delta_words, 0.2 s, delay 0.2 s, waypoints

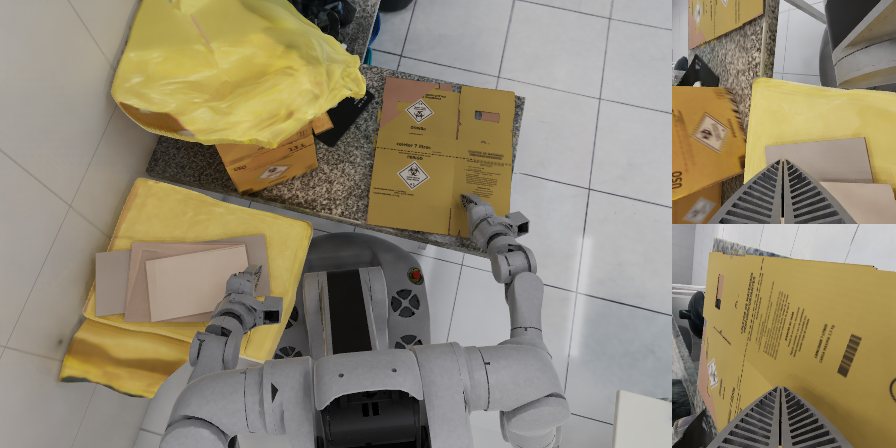R 325 1398 587, -13 64 75, 11 77 -63, 0. L -213 1303 365, 9 72 69, -9 69 -71, 0. Camera 1442, -2 94 34, 100 2 0

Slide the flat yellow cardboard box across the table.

R down 4 away 1 tipaway 0 L right 0 tipaway 0
